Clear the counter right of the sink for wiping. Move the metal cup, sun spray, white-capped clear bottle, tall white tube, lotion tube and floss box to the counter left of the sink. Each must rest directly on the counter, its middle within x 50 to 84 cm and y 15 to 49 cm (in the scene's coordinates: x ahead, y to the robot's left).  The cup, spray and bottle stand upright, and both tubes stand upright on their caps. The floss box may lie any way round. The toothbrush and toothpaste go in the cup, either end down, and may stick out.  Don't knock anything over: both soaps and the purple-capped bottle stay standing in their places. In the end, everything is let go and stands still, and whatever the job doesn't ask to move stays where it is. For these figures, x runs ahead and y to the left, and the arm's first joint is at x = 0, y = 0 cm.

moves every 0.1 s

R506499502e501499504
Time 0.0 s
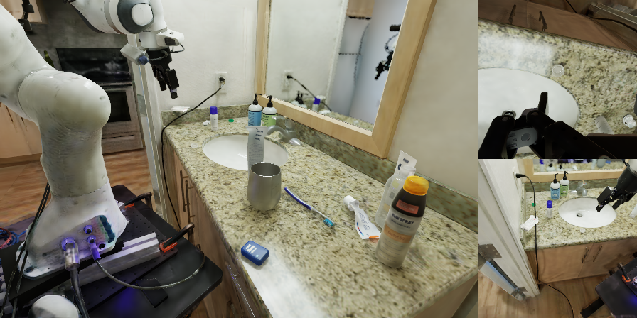C526 R440547469507596526439483577088e393452346

R524495507500501500500e505495514
R553489513500503500500e511491529
R591483517501505500500e522487547
R633481515501507500500e538484563
R609488511500505500500e536487554
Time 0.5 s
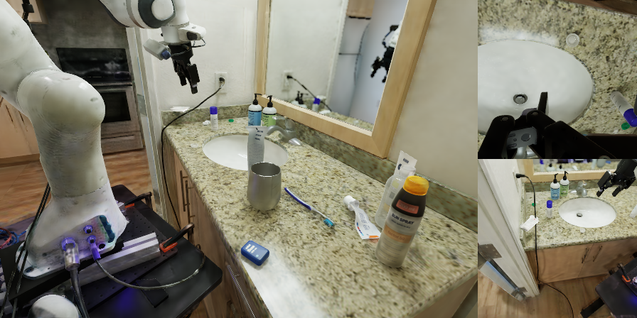C526 R464542471509596528444482581088e397449355

R633492500499506500500e551489559
R659496480498507498500e566494558
R628497481498505498500e555497544
R657502454498507498500e571503542
R607504467497504499500e553504528
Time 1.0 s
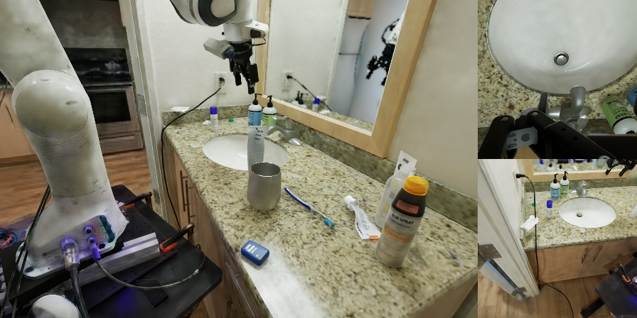C526 R514541461514595527454483587088e415447370

R637507434496507497500e567510524
R597505450497504498500e550509516
R626511409495507497500e565515510
R589509432496504498500e549513507
R611516392494507498500e564520499
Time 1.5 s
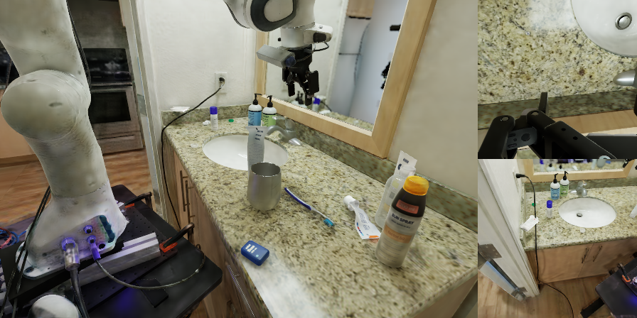C526 R555544432521595521463488592088e435451374

R578513422495504499500e548516497
R590519388494505499500e559523488
R589524365492506499500e562529480
R567518393494504500500e549524483
R559521386494504501500e547526479
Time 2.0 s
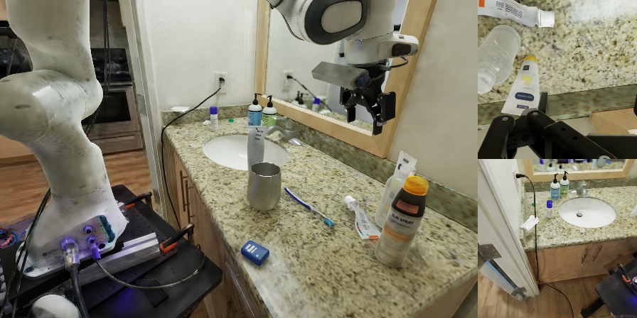C526 R582551391526596513472495596088e451457370

R545519401494503501500e540525479
R534513422495502501500e530520483
R522507452496500501500e520514489
R512501479
R506497496498498501500
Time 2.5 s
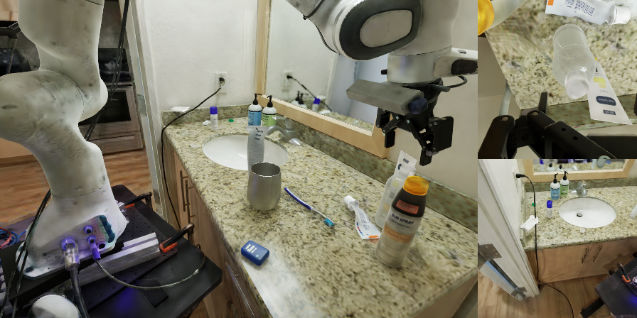C526 R593558363526596507477499597088e461464364

R502495501
R500495500
R500497499
R500499498
R500501498
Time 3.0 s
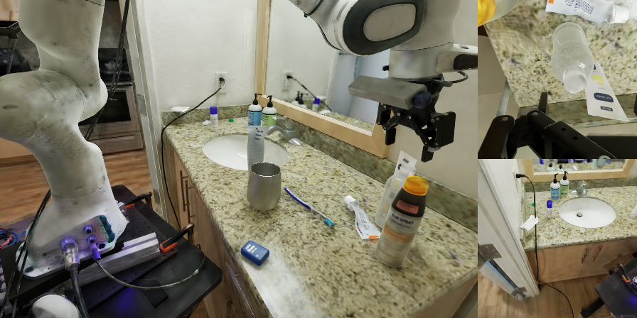C526 R594556364525597506476500597088e462464364

R500501498
R500501498
hold
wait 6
R504514496
R508528492
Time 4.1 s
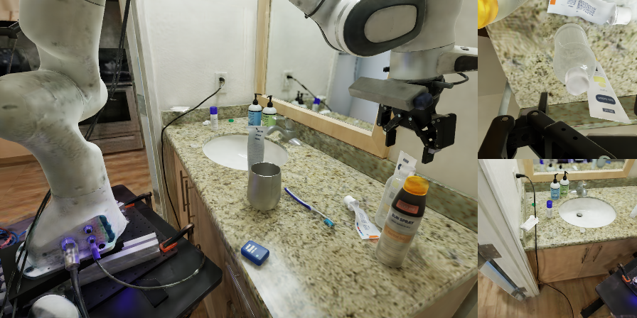C526 R594558363524597506475500597088e463464364

R508527492
R509535494
R509539498
R508531501501500497500
R506527502501500497500
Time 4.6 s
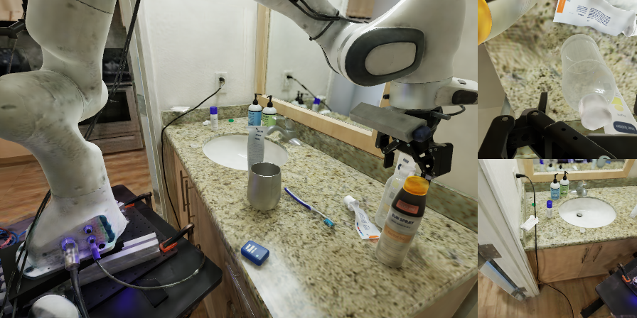C526 R595571361522597505475500597088e468469363

R504522503501500497500
R504516503502501497500
R503513504502501497500
R502509504502501496500
R502506504502501496500
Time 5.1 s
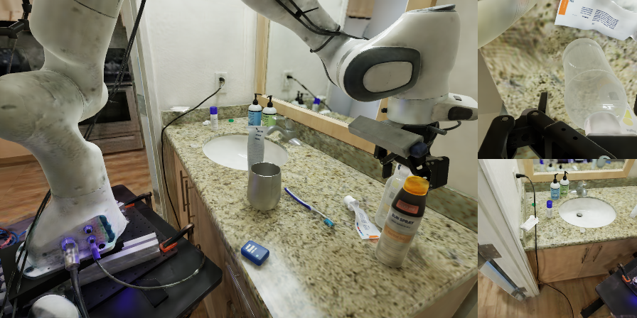C526 R596577360522597505475501597088e470471363

R501504504502501497500
R500502504502501497500
R500501504502501497460
R501501504502501497460
R501501504502500497460
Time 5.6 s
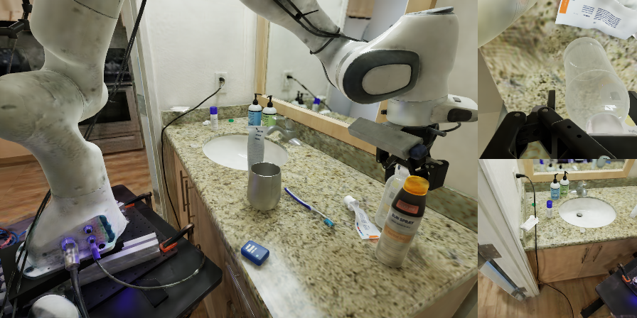C526 R596577360523597505475501597068e470471363

R500501505502500498460
R498501503501500498460
R497501503501500499460
R497501503501500500460
R496501502501500501460
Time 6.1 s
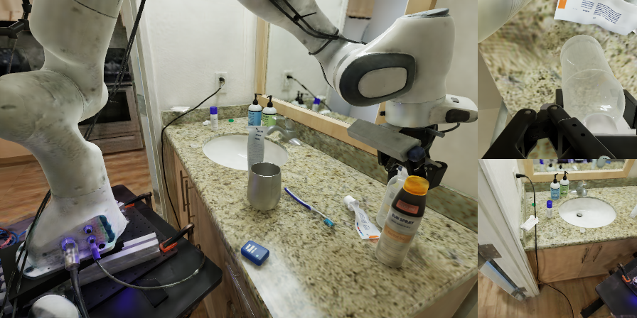C526 R597577361526596506475501597060e470471363

R496501502
R496501502
R497501502
R497501502
R497494501
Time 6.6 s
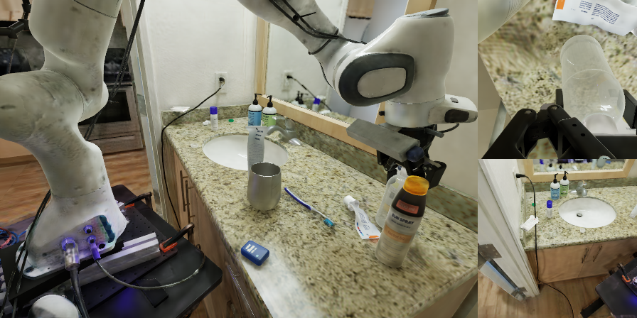C526 R596577361526596506475500597060e469471363

R497487501
R495471501
R494455500
R488442498
R483434497
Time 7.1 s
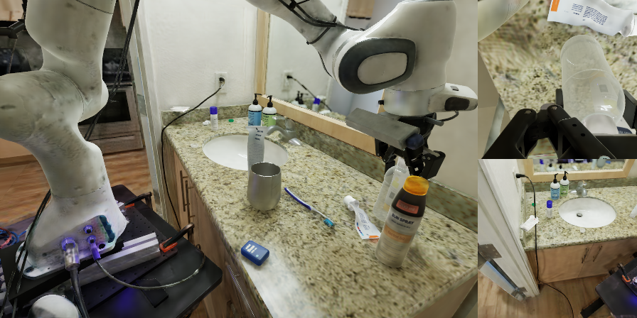C526 R594572363524597507474499597060e467468363

R479444496
R478459495
R480473495
R484481494
R488483494
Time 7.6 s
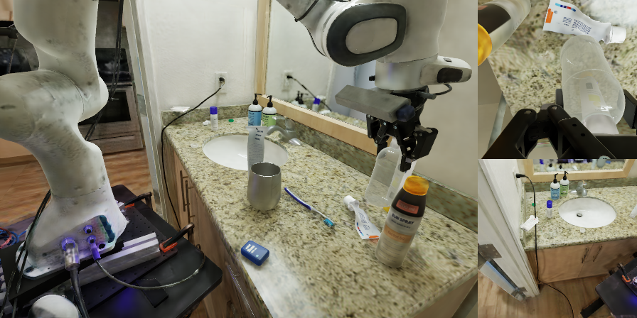C526 R587561363524597508474499597060e458461364

R491482494
R493480494
R494479494
R497480494499502498490
R500481494499502498490
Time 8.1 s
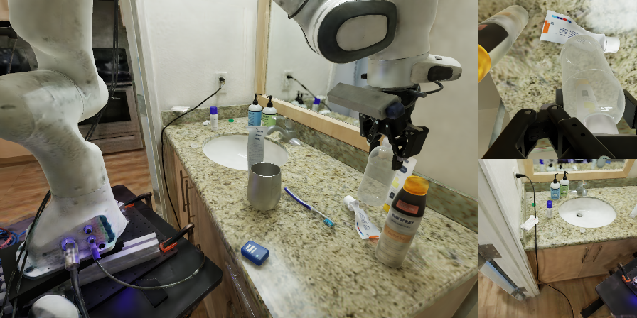C526 R582560363523597508474499597060e455459364

R503482493499502497490
R505483493499502497490
R507483493499502497490
R508483493499502497490
R508484494499502497490
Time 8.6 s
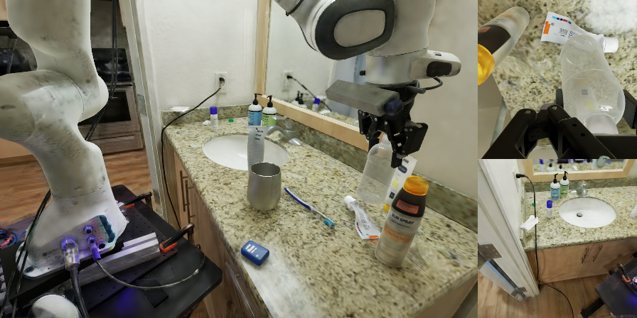C526 R582558363524597507474499597060e453458364

R507488495
R506494497
R504499498
R503502499
R503503500
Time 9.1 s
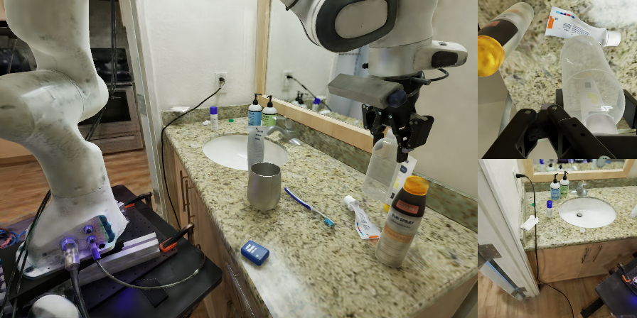C526 R583555362526596507476499597060e452458364

R503503500
R503503500
R503503500
R502502500
R502501500
hold
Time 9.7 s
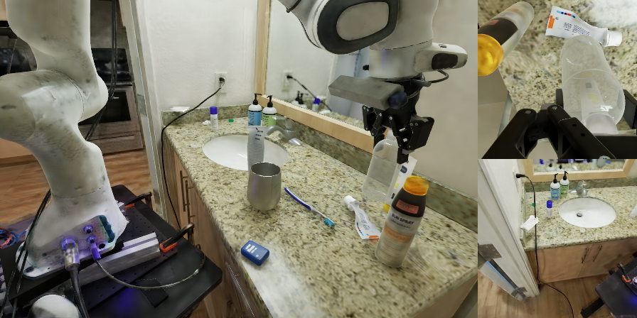C526 R583556362525597506476500597060e453458364

hold
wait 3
R500499507500499500490e500500502
R501496528500496500490e501500507
R503492560500492501490e502501514
R501487597500487501490e502502523
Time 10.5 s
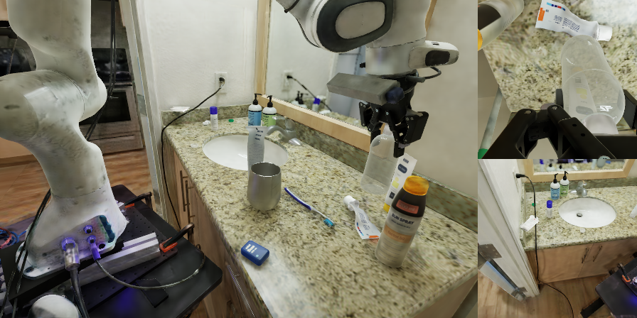C526 R585555371526596507471501596060e453458366

R495482633500483501490e502503532
R492487604501487502490e501502525
R482484620500485503490e500503529
R468481635500482503490e498504534
R473485602499486503490e498504526
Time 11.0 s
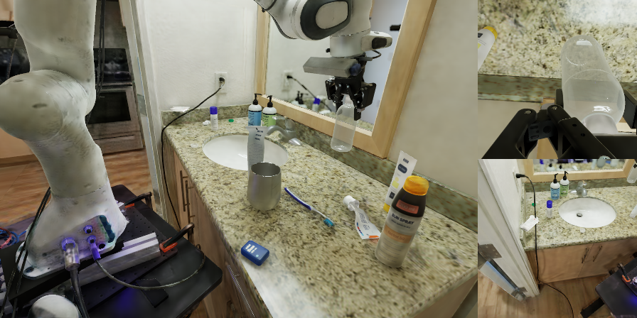C526 R581548420525596513452500588060e453459378

R456481629499482503490e495504533
R436479646498479503490e490505538
R448484610499484503490e493505530
R427480628499482502490e488505535
R408478633498479502490e483506537
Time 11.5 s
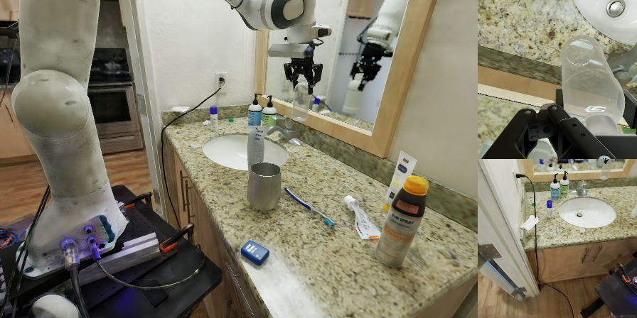C526 R559540472521596519432500574060e448460391

R428483596498484502490e487505528
R408481605498483502490e482505531
R394480602498482502490e478506531
R420485572497486502490e484505523
R407484573497485501490e480505524
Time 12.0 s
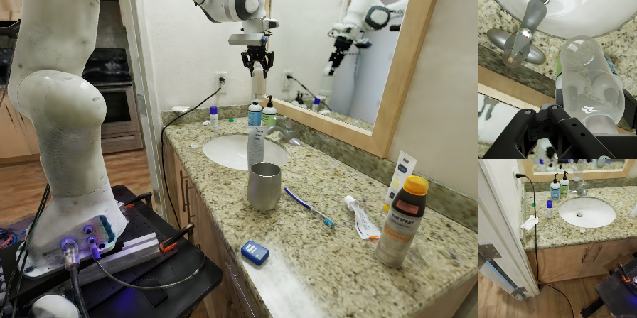C526 R522533514516596523417500556060e440461402

R404484566497485501490e479505523
R401484562498485501490e478505521
R409486551498487501490e480505519
R436490532498491501490e486504513
R469496513497495501490e494503508
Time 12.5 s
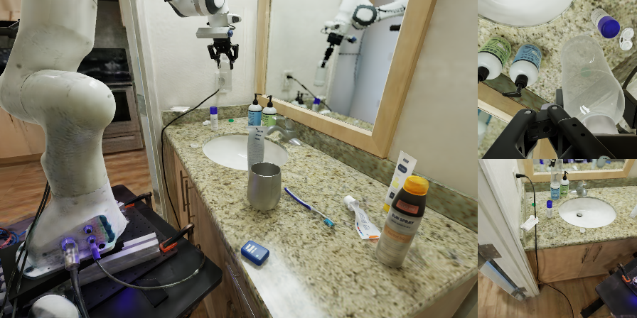C526 R489527536513596526409500542060e432462409

R494499500497498501490
R506501494497500501490
R507502493
R503501494497499501490
R500501495497499501490
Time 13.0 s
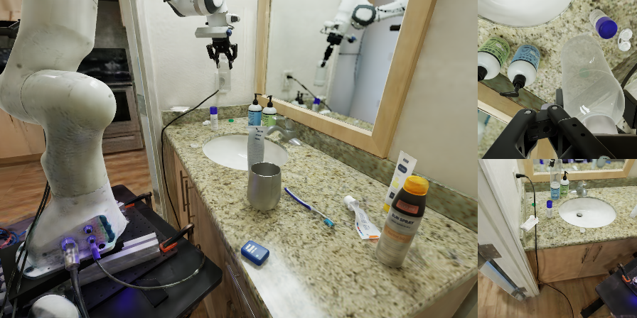C526 R488527536513596525409501542060e431462409

R499500497
hold
hold
hold
hold
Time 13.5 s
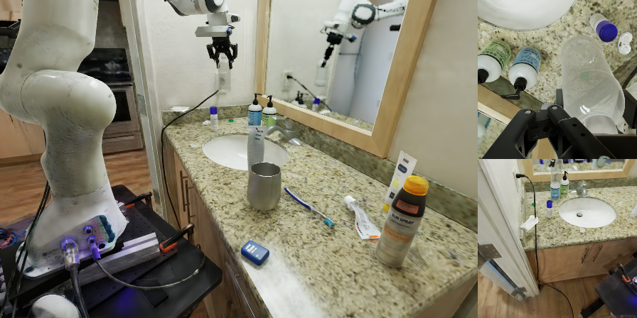C526 R488527536512597523409501542060e432463410

hold
hold
hold
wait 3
R504511509
R508522518
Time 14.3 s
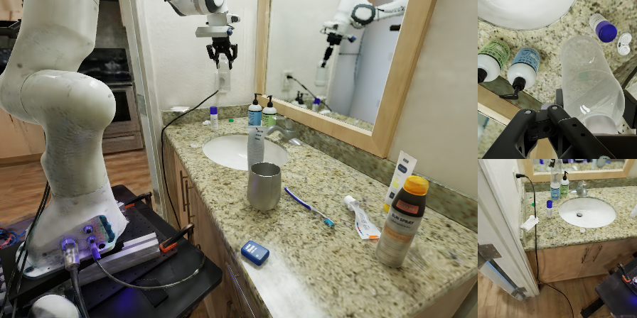C526 R488528536512597523409501541060e432463411

R511528524
R511538525
R511543525
R510543523
R508544520503500498490
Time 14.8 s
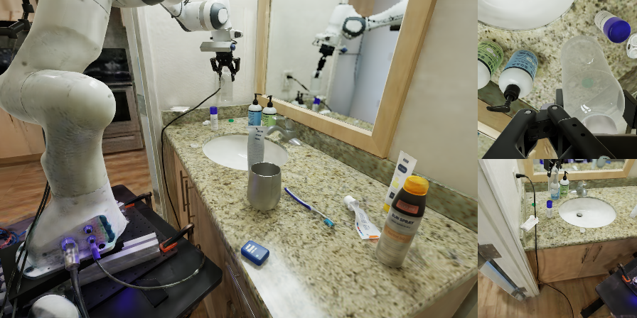C526 R491543542511597521409501541060e435470418

R507544518503500498490
R506543515503500498490
R504544513
R503546511
R503545509
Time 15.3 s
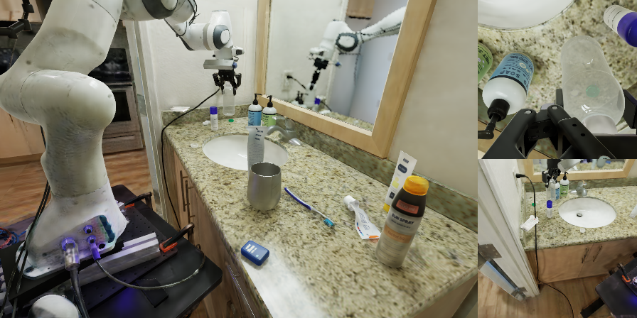C526 R493560546511597521409502541060e438476423

R502536506
R501526504
R500514503
R500506502
R500506501
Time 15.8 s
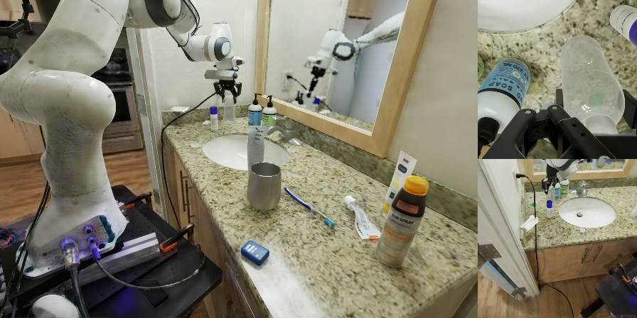C526 R493568547511597522409502541060e439480426

R500510501
R500519500
R499526500
R499525500
R499520500
